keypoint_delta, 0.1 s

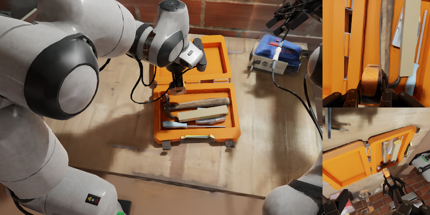R 336 668 717, -77 58 -27, 1 -41 -91, 79. L 1 790 584, 2 100 -1, 10 -1 -99, 32. Camera 915, -7 85 53, 100 8 0

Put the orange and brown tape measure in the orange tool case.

R500500500500502504500498496 L514501508491500534498499470
